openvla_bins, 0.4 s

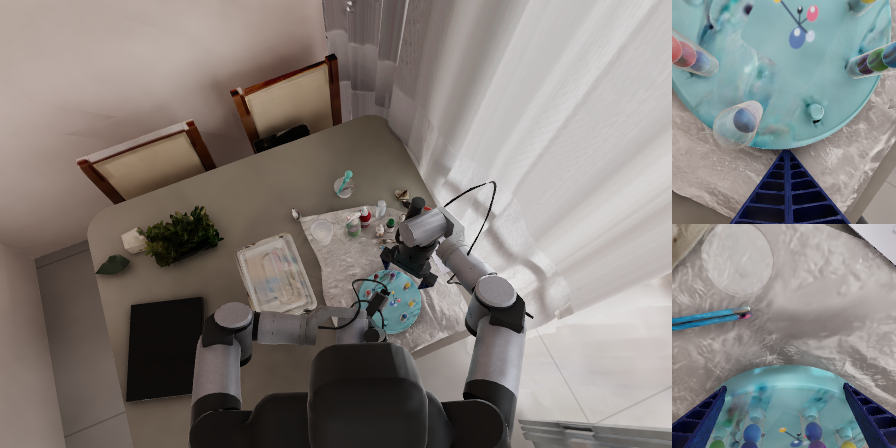R 199 158 1341, -6 49 87, 84 49 -22, 103. L 100 302 1287, 26 16 95, 84 45 -31, 2. Camera 1330, -2 -37 -93

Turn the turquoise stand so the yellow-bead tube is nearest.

124 133 126 126 125 129 255 130 123 128 131 129 128 7
